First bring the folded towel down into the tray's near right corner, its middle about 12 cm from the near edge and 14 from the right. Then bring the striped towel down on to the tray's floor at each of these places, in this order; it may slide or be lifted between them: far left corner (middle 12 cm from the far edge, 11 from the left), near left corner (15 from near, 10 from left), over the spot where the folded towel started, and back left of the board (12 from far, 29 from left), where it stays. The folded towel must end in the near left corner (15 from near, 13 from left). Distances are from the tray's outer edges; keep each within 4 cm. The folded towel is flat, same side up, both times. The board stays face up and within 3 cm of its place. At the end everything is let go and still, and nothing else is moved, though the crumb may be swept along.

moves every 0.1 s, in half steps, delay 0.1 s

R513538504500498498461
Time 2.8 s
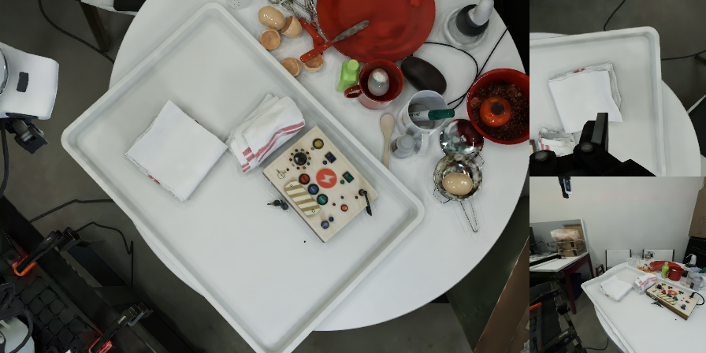C581 R422710306487599508439486578088e369630199

R528576507499494496461
R545624512497490494463
R555656514495486495474
R562670515495486495484
R566674517495486495494
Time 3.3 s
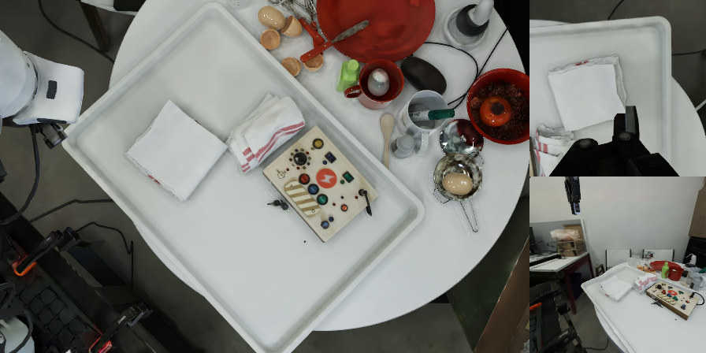C581 R428729308490599507436488575048e375628206

R570674516495486493500
R572672516495484493500
R572670516495484495500
R570672518495484495500
R571672520495484495500
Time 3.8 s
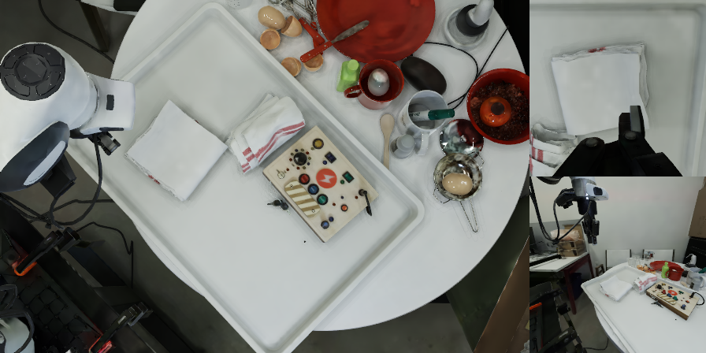C581 R440764310494600504429493570048e394628229

R573674523495484495500
R574674527495484495500
R577676531495486497500
R577676531495488497500
R575676533495488495500
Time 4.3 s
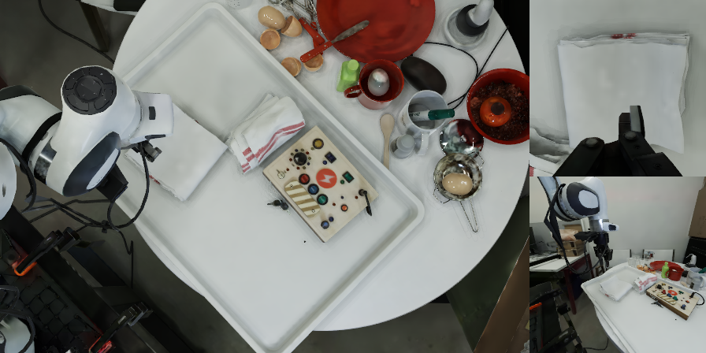C581 R450791312497600502423497564048e413637249

R566650531497490494500
R554626529497490494500
R537578526497494496500
R524540522
R517512517
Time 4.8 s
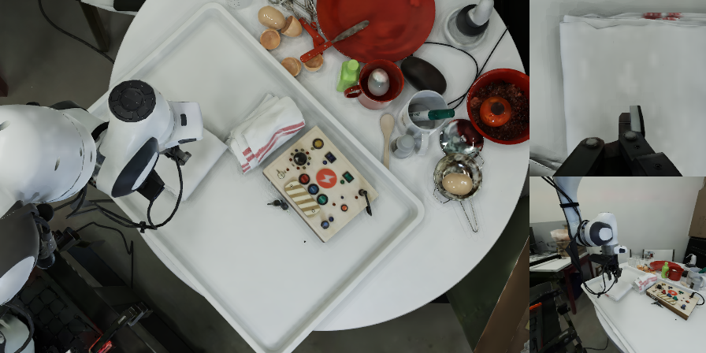C581 R457814315499600500420499560048e426652264

R514498512
R511494506
R511494502
R508496501
R504498499
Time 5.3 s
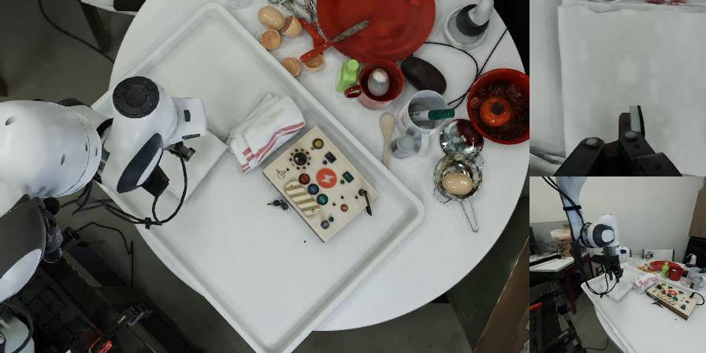C581 R459813317500600500420500559048e426654265

hold
hold
hold
R500504498
R500510498
R500516498500504500500
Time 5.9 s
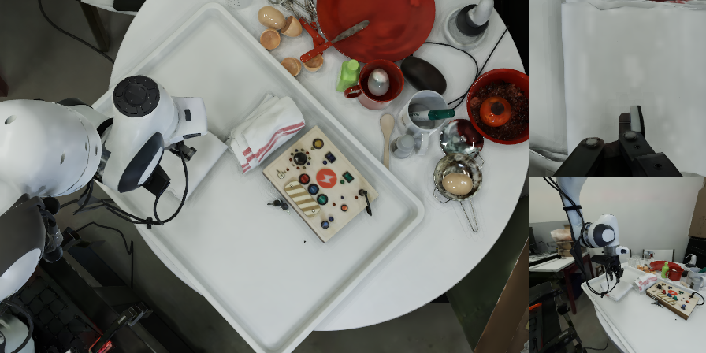C581 R459813316500600500419500559048e426654265

R500522498
R502526498
R502528502
R505528503502504500500
R505530505
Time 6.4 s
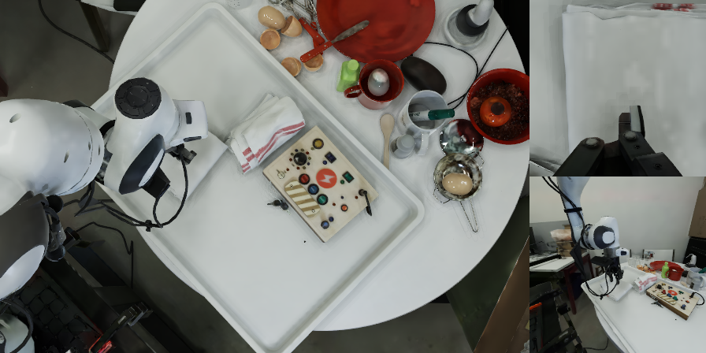C581 R459817315499600498420501561048e427656267

R503530506
R503530508
R503530508504504499500
R503530508
R505526507
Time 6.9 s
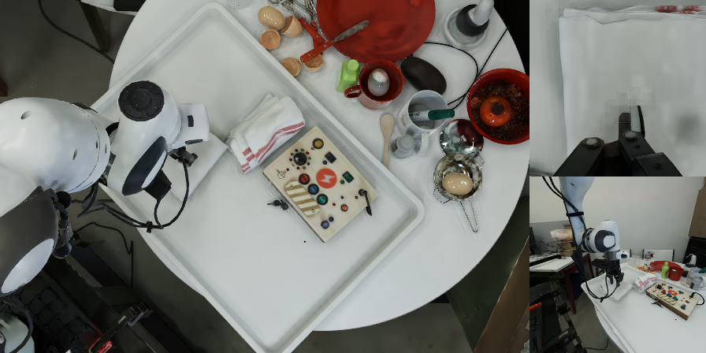C581 R459820315499600498421501561048e428658268

R503526506
R503526506
R503528508
R503530508
R503532508
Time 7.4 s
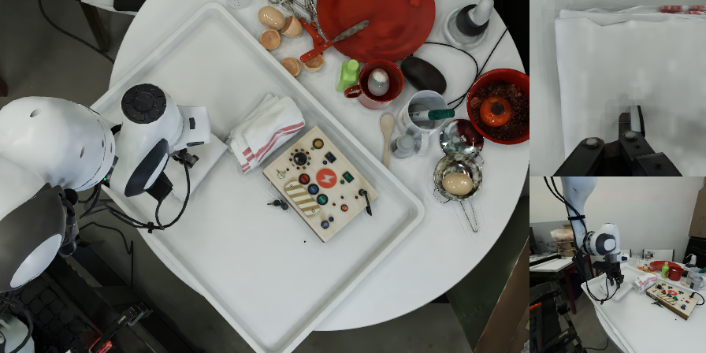C581 R460823315499600498421501562048e429660269

R501534506
R500500500500500500500
R500500500
hold
hold
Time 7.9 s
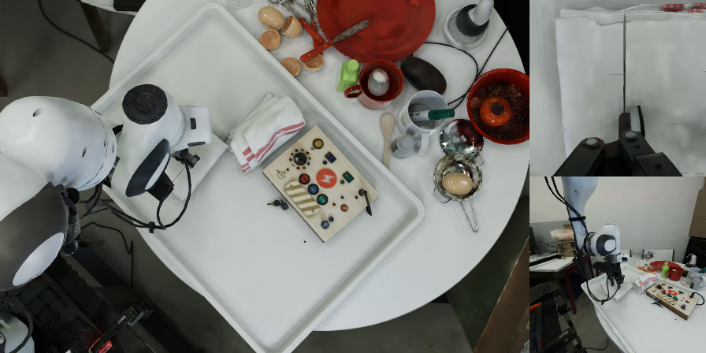C581 R460823315499600498421501562048e429661270

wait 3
R496504489500502500500
R494508477500506500500
R491508439502518500500
R488508401504530499500
R513506372504526499500
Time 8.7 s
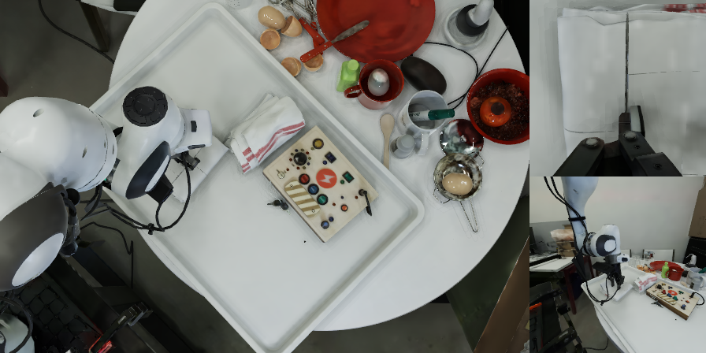C581 R461824309500600499426501567048e431660267

R538504359502518502500
R566502358502512502500
R584500367
R593498374
R593496382
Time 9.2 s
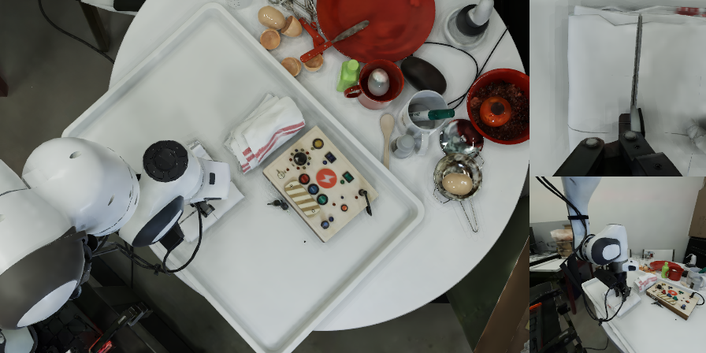C581 R473825288500600498432502573048e438659259

R592496390504496501500
R593496396506496501500
R594496402506496501500
R596498403504496501500
R597500405504494501500
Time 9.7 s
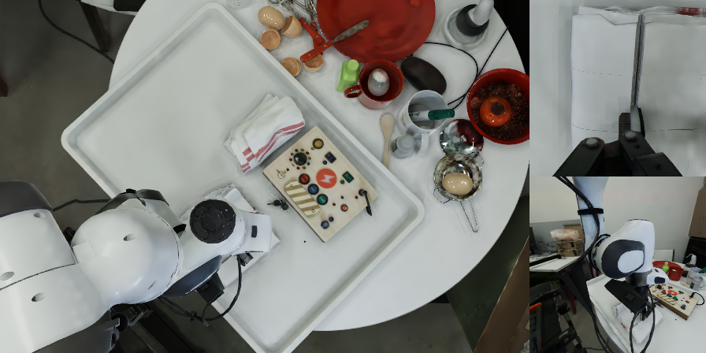C581 R491824266500600498432502573048e448660244

R599504409504494501500
R593508418504494501500
R586510426504496501500
R559508455504496501500
R535506479506496501500
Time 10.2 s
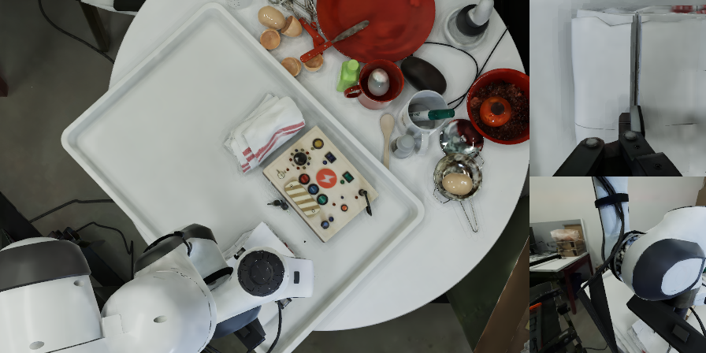C581 R507823248500600497432502573048e453661231

R514506501506494501500
R504506511504494501500
R502506512504496501500
R504506509
R503506508
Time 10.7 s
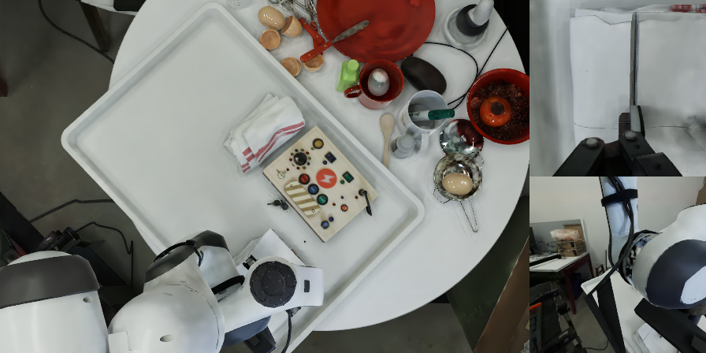C581 R509823247500600498432501573048e454662228

R503506506
R503506504
R502504502
hold
hold
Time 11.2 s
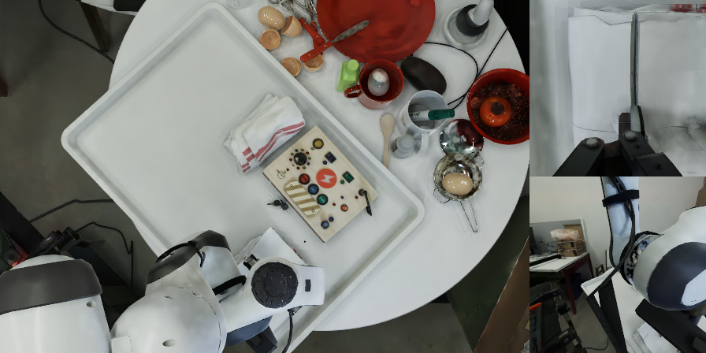C581 R509823248499600500431500572048e455663227

hold
hold
hold
hold
R499456514500500498540
R497412531500500498540
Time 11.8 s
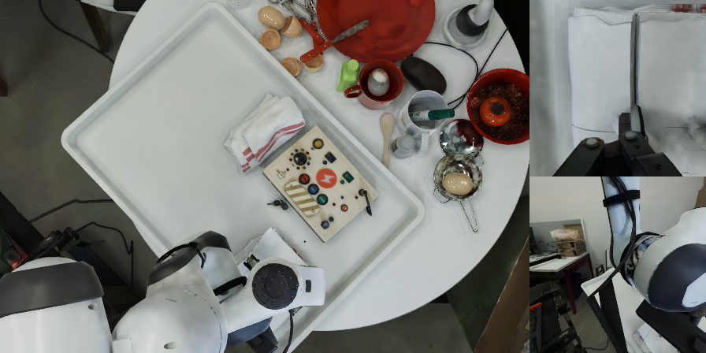C581 R509823248499600500431499572051e453661227

R492376568500500500537
R483352597498504500527
R469372634498508500517
R459404658498512500508
R452442673496514503500
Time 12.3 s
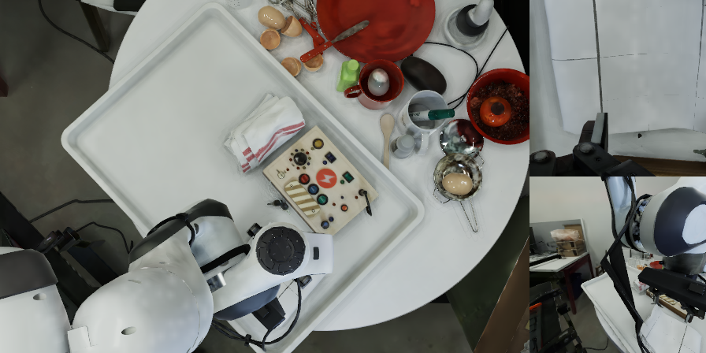C581 R511805268501600501430500571088e446654232

R457470678496514503500
R469482678496514503500
R479486678498516502500
R487492677498516502500
R490496679498516502500
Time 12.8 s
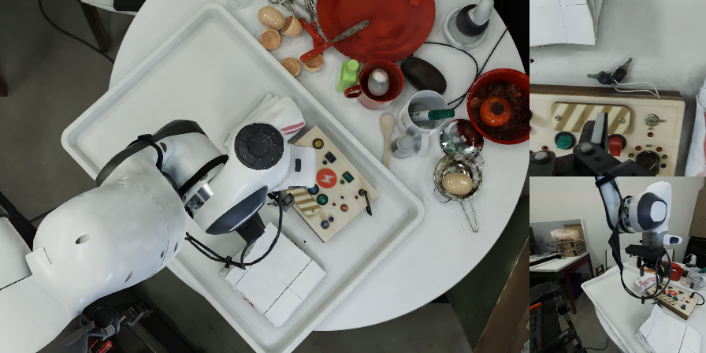C581 R504799305501600501433500574088e441654247

R493502654498514500500
R495504629498512500500
R498508578498512500500
R502508536498510502500
R506506509496510503500
